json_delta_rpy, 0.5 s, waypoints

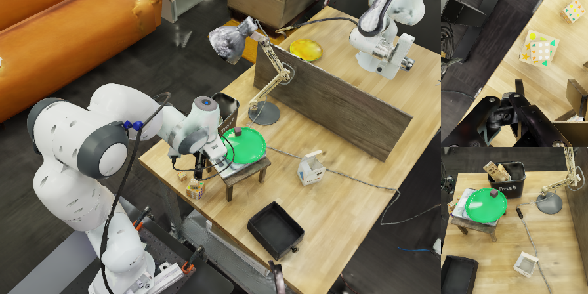R 388 28 179, -9 6 -99, 85 52 -4, 49. Camera -133 -480 1295, 47 37 -80, 62 -78 0

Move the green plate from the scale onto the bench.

{"arm": {"position": {"x": 70.8, "y": -94.4, "z": 44.6}, "rotation": {"roll": 29.7, "pitch": -21.1, "yaw": 21.7}, "grip": 0.29}}
